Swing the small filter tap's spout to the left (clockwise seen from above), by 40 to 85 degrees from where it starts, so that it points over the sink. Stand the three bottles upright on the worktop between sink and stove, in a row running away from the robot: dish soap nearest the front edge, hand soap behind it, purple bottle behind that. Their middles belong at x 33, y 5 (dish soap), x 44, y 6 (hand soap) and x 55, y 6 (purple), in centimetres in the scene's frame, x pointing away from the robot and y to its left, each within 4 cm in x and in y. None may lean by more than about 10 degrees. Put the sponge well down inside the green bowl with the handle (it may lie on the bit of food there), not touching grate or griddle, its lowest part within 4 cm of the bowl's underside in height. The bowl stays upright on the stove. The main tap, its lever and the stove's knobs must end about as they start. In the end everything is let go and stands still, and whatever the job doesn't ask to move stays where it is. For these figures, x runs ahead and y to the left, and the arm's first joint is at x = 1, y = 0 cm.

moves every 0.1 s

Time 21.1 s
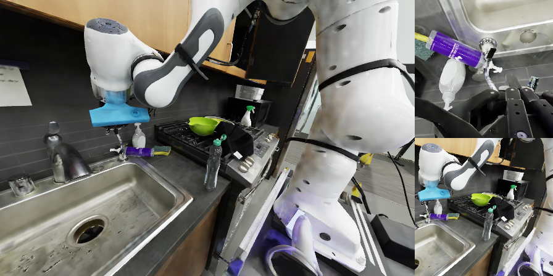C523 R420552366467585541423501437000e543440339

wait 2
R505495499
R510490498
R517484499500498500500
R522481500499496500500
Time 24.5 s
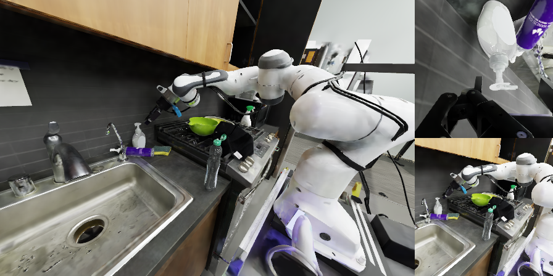C523 R423559423437574476536500407070e570485398

R497506506
R499504503
R500502501
R502500501
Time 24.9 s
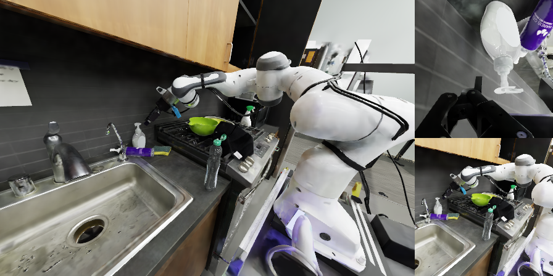C523 R421560425437574476535499406070e569487398

R502499501
R503499501
R503499500
R503499500
R503499500
R503499500
R503499500
R502499499
R502500499
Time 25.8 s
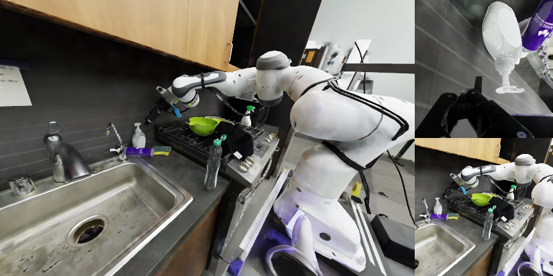C523 R422560425437574476535500406070e569487398

R502500498
R502501497
R501501497
R501500498
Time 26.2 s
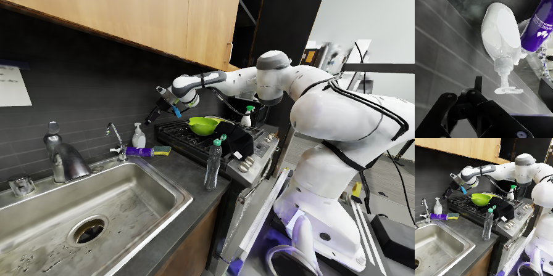C523 R422560425438575476535500406070e569486398

hold
hold
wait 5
R494505497
R490510495
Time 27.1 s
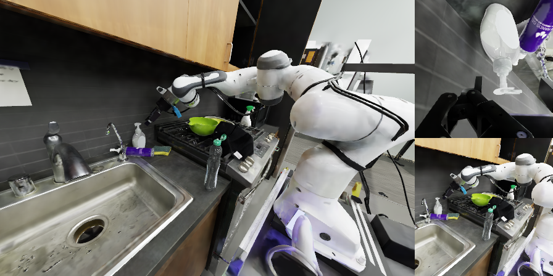C523 R422561425438575476535499406070e569486398

R482520492
R474528491
R469530492
R467528495
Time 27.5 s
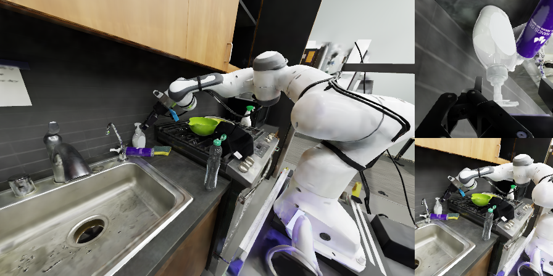C523 R419567421440576476537499407070e565488397

R470524499
R474520502499502502500
R480515504499502502500
R484511505499502502500
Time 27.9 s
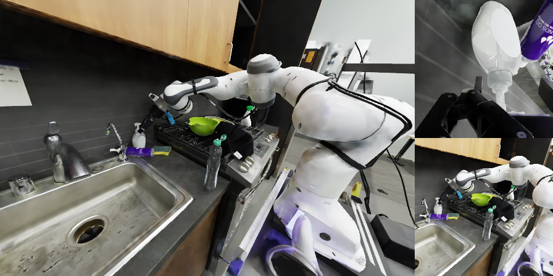C523 R415571419440576476537500407070e560490396

R486509505499502503460
R488509504499502502460
R488509504499502502460
R489509502500501502460
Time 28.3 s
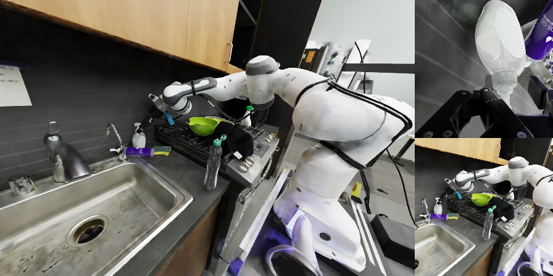C523 R413572420439575476535499406043e559492396

R491507501500501502460
R495504501500500501462
R499498500501499500469
R502492499501499500469
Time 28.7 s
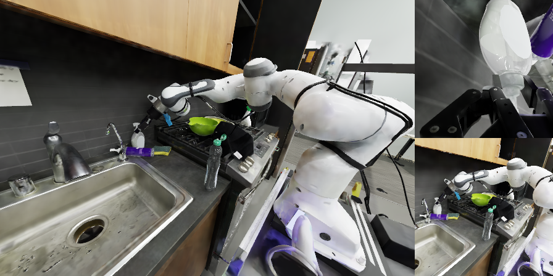C523 R411572421437574477534500406031e557494396

R503481499501499500469
R503470499
R503465499
R506464499
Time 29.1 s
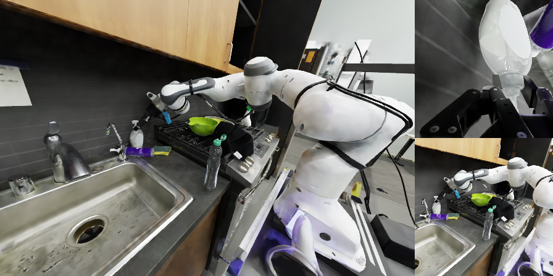C523 R409568421436573478534501406031e557493395

R509473498
R511481497499499497490
R512488495498499496490
R512491494498499496490
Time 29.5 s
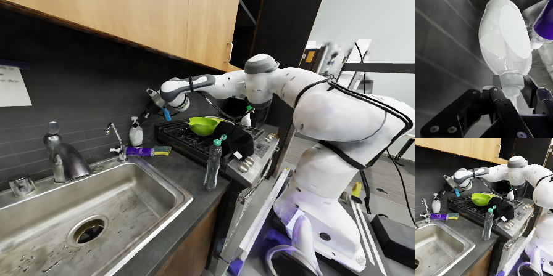C523 R408564422435573478534503406031e557491395

R512491494498499496490
R512491495498499496490
R511491495498499497490
R509493496
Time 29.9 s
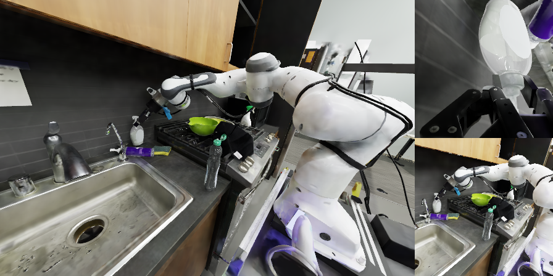C523 R410562421437574477535500406031e558490395

R507496496
R504500496
R501501497
R499501499
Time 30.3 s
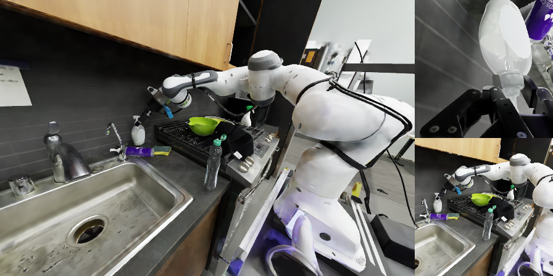C523 R412562420438575476535499407031e560488395

R498500501
R497500502
R497500502
R497500502
R497500502
R497500502
R497500502
R497500502
R501498499499498501490
R505495496498495502490
R516490489494488503490
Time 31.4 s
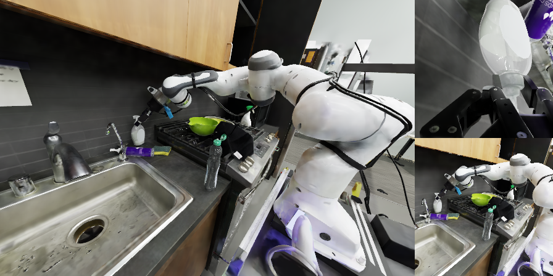C523 R412561420438574475536498407031e560488396

R526486481490481504490
R536483475487475506490
R541481472485471508490
R545479468483468509490
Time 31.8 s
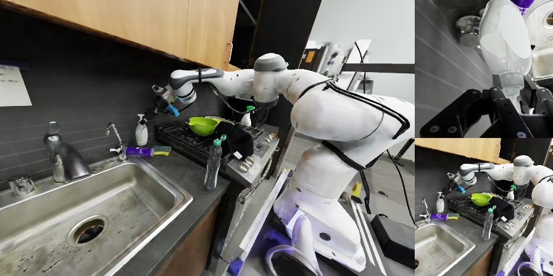C523 R423556412445569453556488418031e566490398

R547477466482466510490
R547477465481464510490
R547478465481464510490
R547480466481464509490
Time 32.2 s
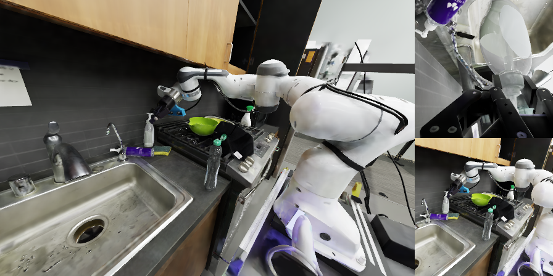C523 R439550401464555425581479445031e569495399

R546483468482464509490
R546486469483463508490
R546489470484463507490e455516487
R546493471486462506490e451514483
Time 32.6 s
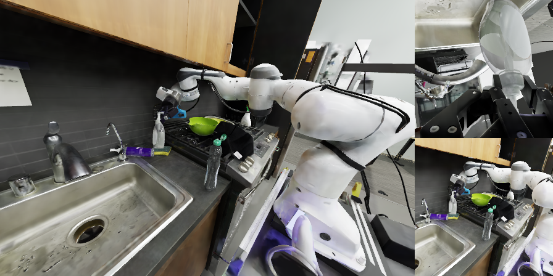C523 R454545389494540408596476483031e562499398

R548498472488462506490
R550502474490460506490
R552504475490458506490
R554510478492456506490
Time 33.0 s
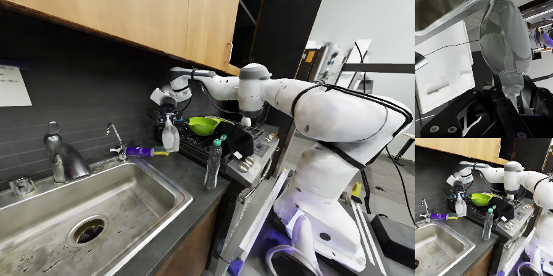C523 R469542379531530410595481526031e549501393

R554516481494455507490e461499477
R551520485496453509490e469490479
R551522489497451511490
R548522496500448515490
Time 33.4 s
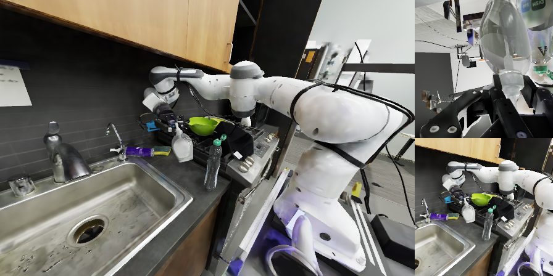C523 R482548371565531430575491566031e540500387

R547521500501446518490
R542521505502447520490
R538521509502447521490
R533525512501448524490
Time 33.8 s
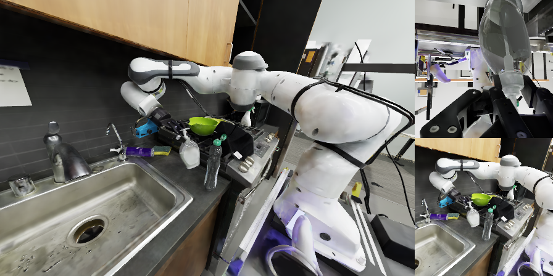C523 R490554369584546470534499594031e541493386

R529529513501448526490
R525530514500452525490
R522529514500455523490e551491526
R518526513500463519490e547511526
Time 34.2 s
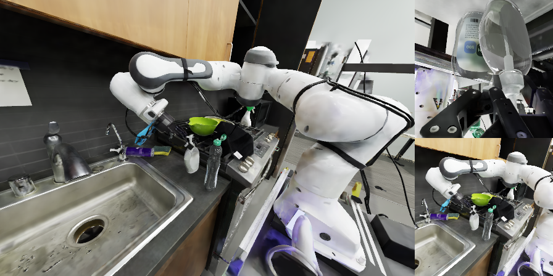C523 R496561372577563508490499600031e550489391

R513525511499469516490
R506526505497479512490
R502526502496487509490
R500521500495493506490
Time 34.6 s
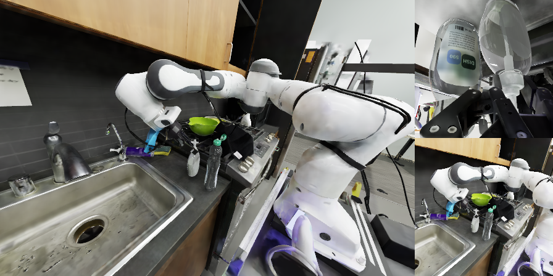C523 R499567373568570524470496595031e557496396

R498515501496496504490
R497509503497497503490
R497505504498498503490
R497502505498498502490
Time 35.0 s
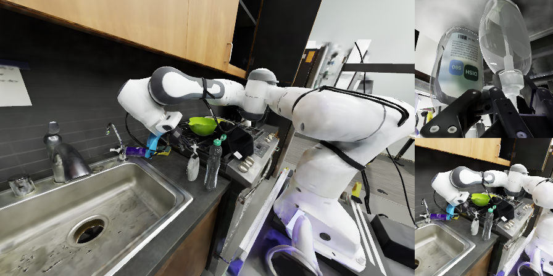C523 R499572372566571523468498595031e558504397

R497501506499498502490
R497501506499498502490
R497501506499498502490
R497501506499498502490
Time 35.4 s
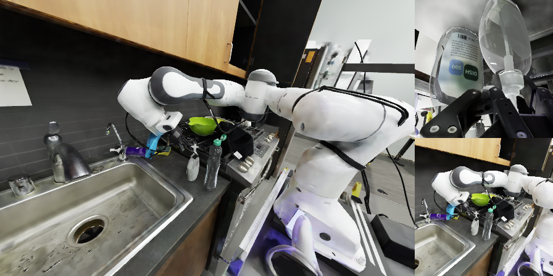C523 R499572372566571524468498595031e558505397

R496501506499498502490
R497501505
R498501503
R499501501498499501540
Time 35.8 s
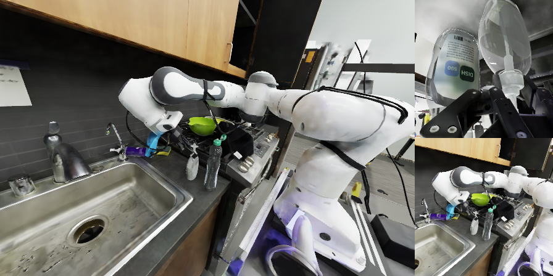C523 R499572374565572524468497595031e559507397

R499501500498499501540
R499501500499499500540
R499500499499499500531e500494500
R499499499499498500522
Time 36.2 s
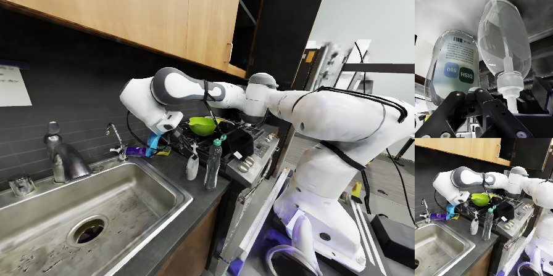C523 R499573374564573524468497595061e560508397

R499499499499498500513
hold
hold
hold
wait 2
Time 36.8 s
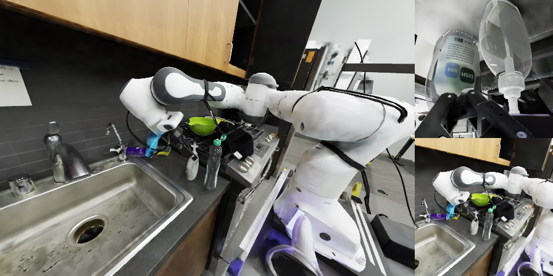C523 R498573374564573524468497595070e560508397

hold
hold
R500498501
R501498501
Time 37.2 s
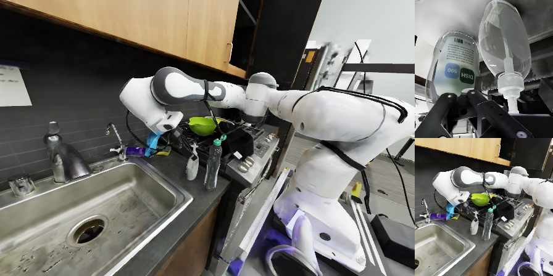C523 R498573374564573524468497595070e560507397

hold
hold
hold
hold
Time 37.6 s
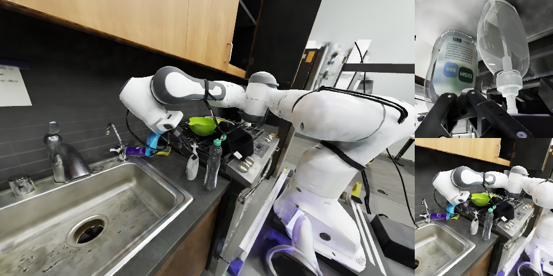C523 R498572374563573524468496595070e560507397

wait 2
R497495498
R493490497
R484481495499501499500e483477493
R475472494500503500500e476470489
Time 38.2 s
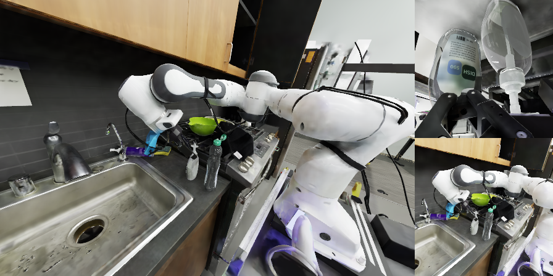C523 R497570372564574523468498595070e559505397

R468472498504510501500
R464474502508516501500
R463485508513529503500
R462495512518541505500e472482484
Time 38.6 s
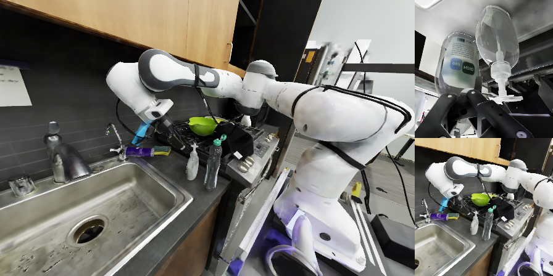C523 R488564373564575519476497597070e552497394

R463506517525555506500e476485485
R464512522530565506500
R466514526533569505500
R466515526533569504500
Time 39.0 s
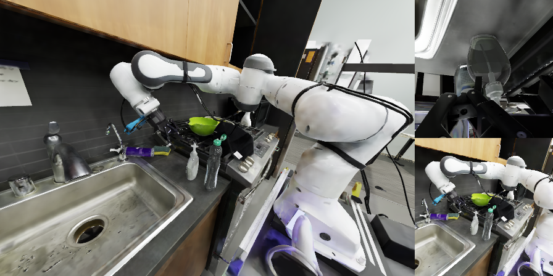C523 R478566379561579501523481595070e549494391

R469516526532569503505e487496492
R470517525532568502505e489496493
R472517527532569501508
R473515529531569500500
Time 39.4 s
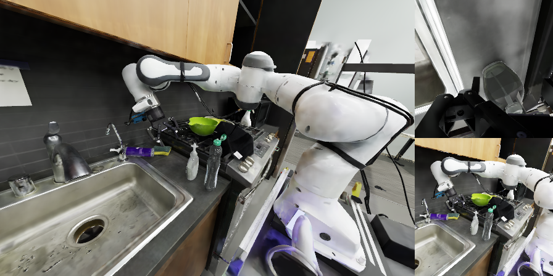C523 R468568388551585488570468564077e548492391

R474516529530570500507
R475518529529571500500
R477520530529572499507e501496500
R478521530528573499505e501494499
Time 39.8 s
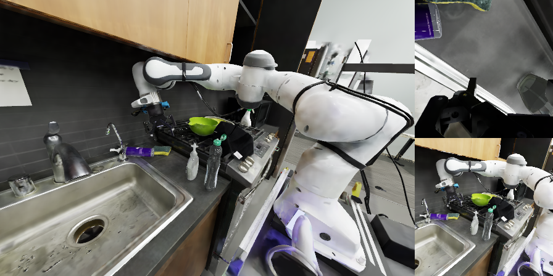C523 R458570399535592483594467511085e550490391

R479521532528573499505
R479520532528573499500
R480522531527573499500
R480525531527574499500
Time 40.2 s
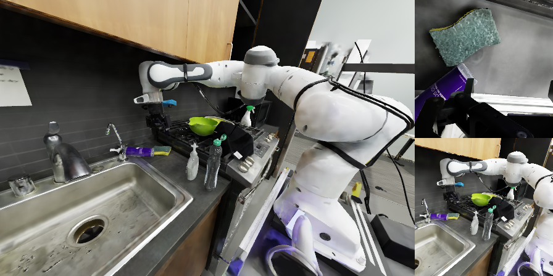C523 R449571410519598489585478452088e550487391

R483529530525570498500
R484531528524566498500e480502489
R488534522520557497500e478505488
R492534517517550497500
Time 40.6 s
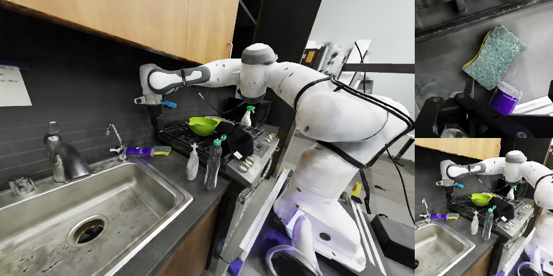C523 R443575419513599500555493417088e548486389

R498534508512540496500
R503536503508532496500
R507533499506527496500
R508531497505524496500
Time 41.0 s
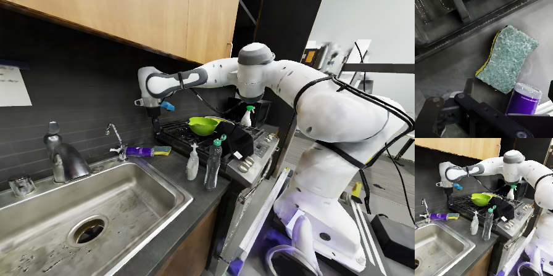C523 R441578422512599504544498410088e546486388

R508528495504522496500
R508526494504521496500
R508526493503520495500
R508526493503520495500
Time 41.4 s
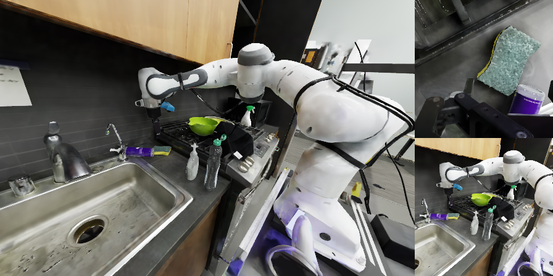C523 R441579423513599505542499409088e545486388

R507524493503520496500
R505519493502519497500
R504511495502518498500
R503503498501516499500
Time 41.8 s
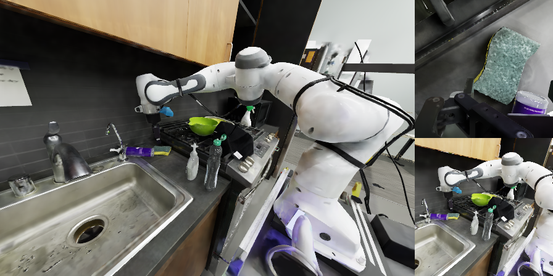C523 R443585421517598506537499407088e544489388

R501498501501514500500
R499495501501511501500
R498496500501509501500
R498497498500506501500
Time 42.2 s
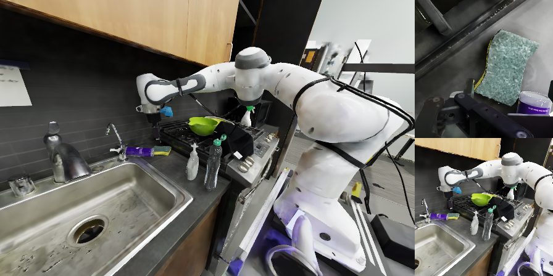C523 R443585421517598505529500404088e544489388

R499499497500504500500
hold
hold
hold
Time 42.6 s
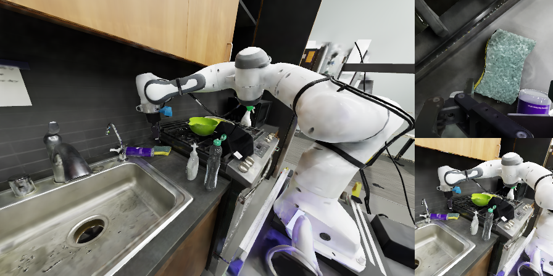C523 R443584421517598505526500404088e544489387

hold
Re496488494
Re490476486
Re484466477
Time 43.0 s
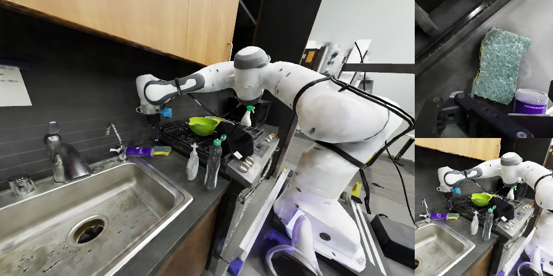C523 R443587419518598502525497403088e542487386

R500494506502498501500e481458470
R501489509503498501500e480457466
R503489507503498500500e479460464
R506495504e481468465
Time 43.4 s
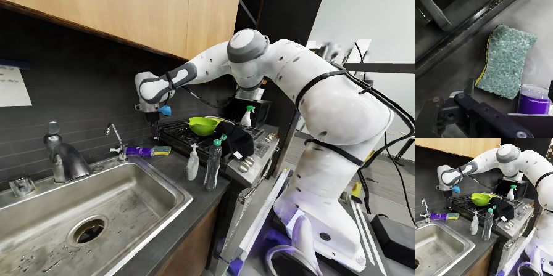C523 R441583421517598505526500404088e536478377

R507504499
R507511496
R505513495
R502511496
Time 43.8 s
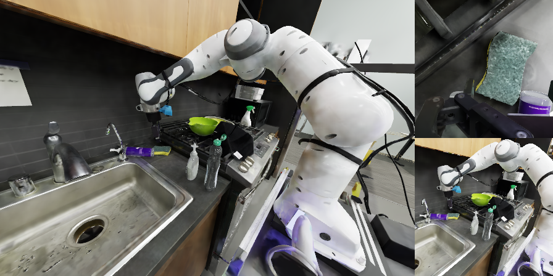C523 R444584422518598506527501404088e533473372

R499505497
R496500497
R495498497
R496498498
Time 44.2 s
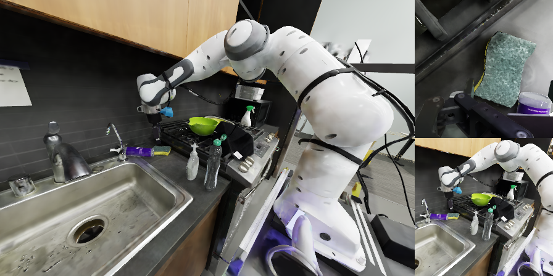C523 R444585421517598505527500404088e533473372

R496498499
R497498499
R497498500
R498499500
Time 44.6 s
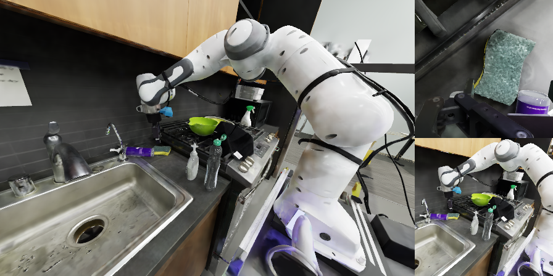C523 R443585421517598505527500404088e533473372

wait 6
R503508500501502501500
R505515501502503503500
R507526502503506506500
R509536503505509509500
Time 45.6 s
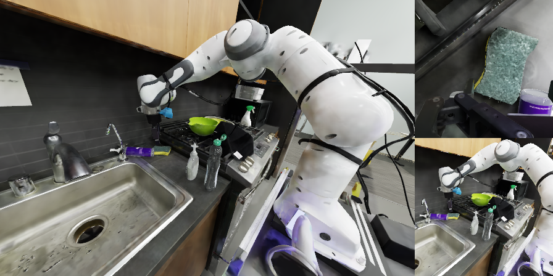C523 R443587421514599505525502403088e533473372

R511539503505508507500
R511538503504505504500
R509531502504503502500
R505525503504502502500
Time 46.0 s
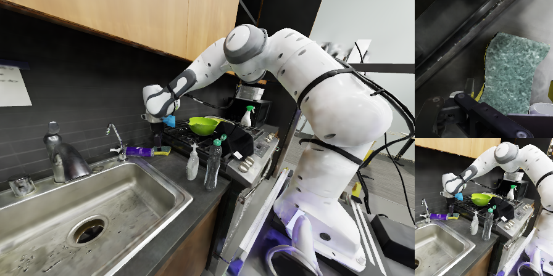C523 R445597421511599506520504402088e534475374

R503516503504501502500
R503510503503501501500
R502506503503501501460
R502505503503501501460
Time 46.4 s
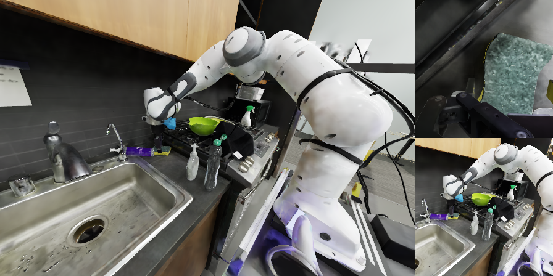C523 R445600421510599506520504402085e534476375

R502505503503501501460
R502505503503501501460
R502505502503501501468
R502504500502501501478
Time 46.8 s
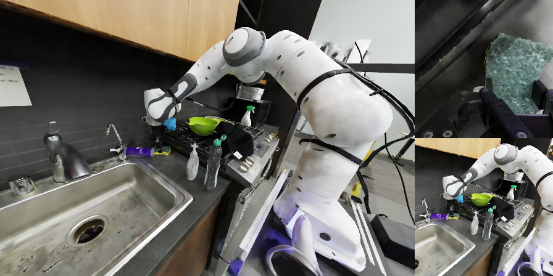C523 R445600422509599508520506402048e534476375

R506498502501501500486
R509493504500500500486
R512480507500500500486
R515467508
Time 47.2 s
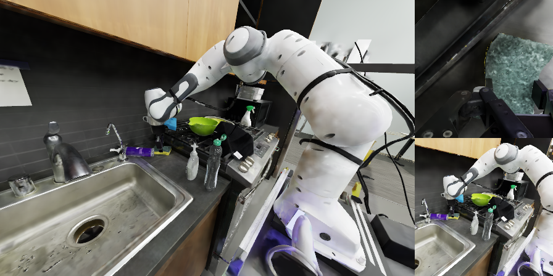C523 R446599424509599509518507402048e535475375

R514461506
R511460501
R509469496
R509478496498498498490
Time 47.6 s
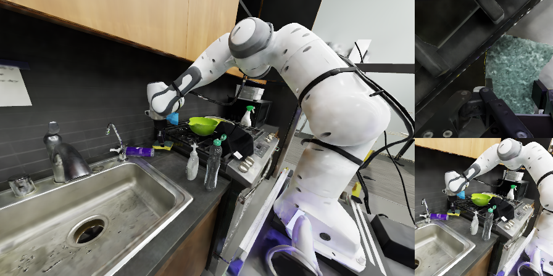C523 R447592426508599511518509402048e537470374

R509485495498498498490
R508489494497498498490
R507490494497498498490
R507490495497499498490
